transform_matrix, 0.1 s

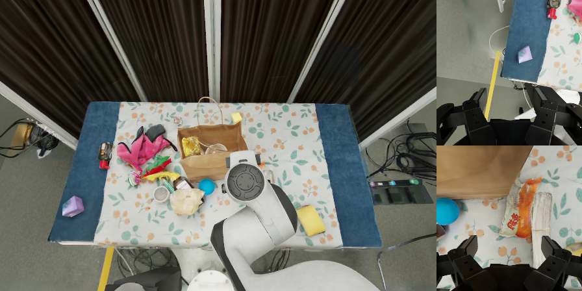R 369 -111 160, 20 -9 -97, 11 -99 12, 85. L 263 567 349, 0 0 -100, 20 -98 0, 61. Camera 189 -44 900, 40 4 -92, 5 -100 -2
right matrix: 0.973 0.110 0.205 0.369 0.131 -0.987 -0.093 -0.111 0.192 0.118 -0.974 0.160; gripper: 0.085
left matrix: 0.980 0.199 -0.001 0.263 0.199 -0.980 -0.004 0.567 -0.002 0.004 -1.000 0.349; gripper: 0.061

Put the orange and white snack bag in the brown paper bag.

right matrix: 0.962 0.032 0.270 0.367 0.063 -0.992 -0.108 -0.116 0.265 0.121 -0.957 0.141
left matrix: 0.980 0.198 -0.001 0.263 0.198 -0.980 -0.003 0.567 -0.002 0.003 -1.000 0.349
